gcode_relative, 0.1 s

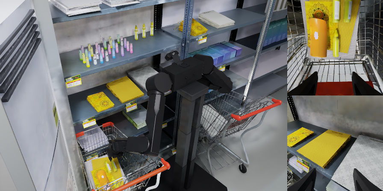R 326 -179 217, 88 42 -19, 43 -90 0, 55. L 123 477 -111, 19 1 -98, -26 -96 -6, 49. Camera -904 1084 1214, 63 -53 -56, -65 -76 0

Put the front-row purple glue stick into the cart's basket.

T1 G91 G1 X0.0 Y0.0 Z0.0 A0.0 B0.0 C0.0 S55.4
T2 G91 G1 X9.0 Y-3.7 Z25.4 A-1.2 B-1.9 C-0.3 S50.2
